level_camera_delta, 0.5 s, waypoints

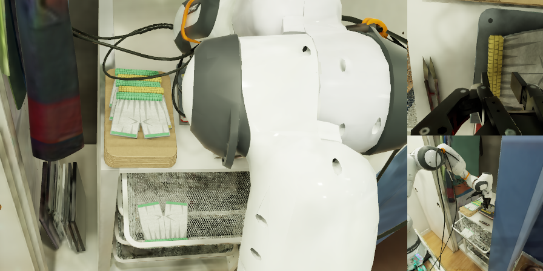R 197 800 673, -1 100 0, -18 0 98, 33. Camera 885, 17 81 57, 98 -20 0

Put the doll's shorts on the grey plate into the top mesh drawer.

R502488494500500499499
